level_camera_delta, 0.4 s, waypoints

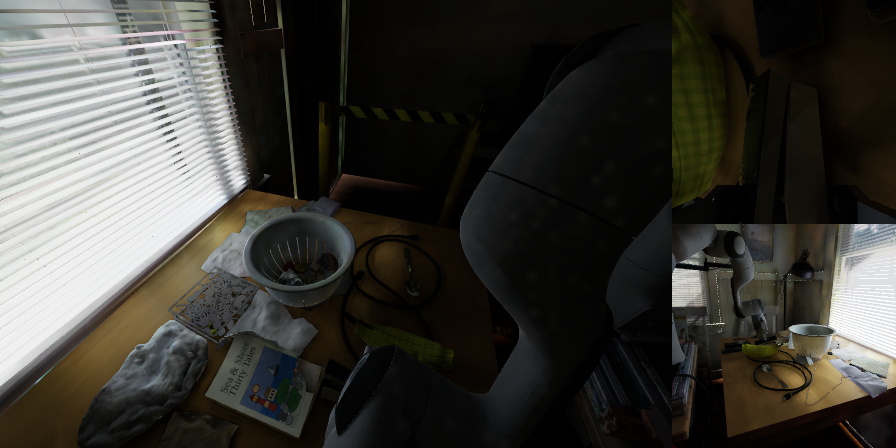R 50 566 184, 10 79 60, -32 60 -73, 47. Camera 607, 1 63 77, 100 -1 0

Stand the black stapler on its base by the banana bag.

R500499499501500499523
